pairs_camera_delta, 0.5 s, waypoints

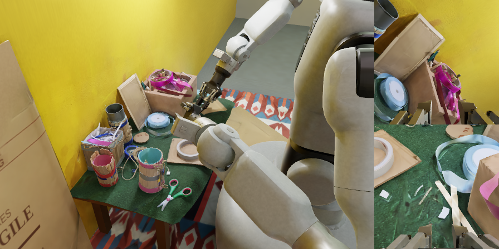R 45 -58 1279, -54 84 7, -66 -47 59, 23. L -25 -46 969, -32 -33 89, 40 -89 -19, 31. Camera 789, 0 -79 -62

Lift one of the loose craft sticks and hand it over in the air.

R: position x=+1 y=-12 z=+36 rotation rx=+0.3 ry=-0.5 rz=-0.7 grip=+1 | L: position x=+0 y=+0 z=+0 grip=-1
